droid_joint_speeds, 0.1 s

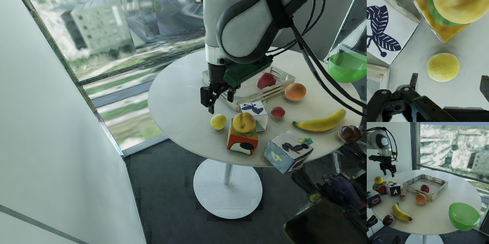R joints 14 24 11 -118 -7 140 20, 538 249 107, -2 -2 -100, -19 98 -1, 82. Camera 156 509 496, 68 -22 -70, -41 -91 -12

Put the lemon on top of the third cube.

[0.00, 0.00, 0.00, 0.00, 0.00, 0.00, 0.00, 0.07]
